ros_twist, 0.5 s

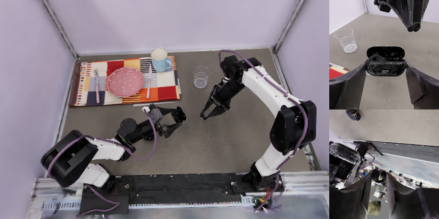R 232 -104 190, -17 56 -81, -52 -75 -41, 26. L 232 18 171, 45 -89 8, -89 -45 -6, 67. Camera -179 29 951, 50 3 -87, -1 -100 -5

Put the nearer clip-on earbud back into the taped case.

right_twist: {linear: {x: 0.007, y: 0.011, z: 0.044}, angular: {x: -0.22, y: 0.28, z: -0.63}}
right_gripper: {position: 0.021}
left_twist: {linear: {x: 0.000, y: -0.034, z: -0.005}, angular: {x: 0.00, y: 0.00, z: -0.10}}
left_gripper: {position: 0.027}
